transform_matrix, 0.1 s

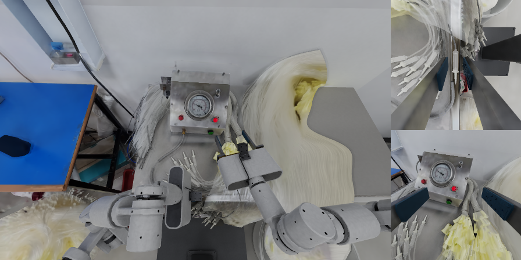R 569 -82 196, 90 22 -38, 25 -97 1, 94. L 373 55 66, 1 -26 -97, -100 -1 -1, 25. Base. Camera 344 41 715, 44 1 -90, 1 -100 0
right matrix: 0.368 0.247 0.896 0.569 0.108 -0.969 0.223 -0.082 0.924 0.015 -0.383 0.196; gripper: 0.094
left matrix: 0.006 -1.000 0.011 0.373 -0.966 -0.009 -0.260 0.055 0.260 -0.009 -0.966 0.066; gripper: 0.025
base: 0.000 0.000 0.000

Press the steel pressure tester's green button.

right matrix: 0.379 0.233 0.895 0.575 0.098 -0.972 0.212 -0.078 0.920 0.007 -0.392 0.190
left matrix: 0.006 -1.000 0.010 0.373 -0.965 -0.008 -0.261 0.055 0.261 -0.008 -0.965 0.066; gripper: 0.026
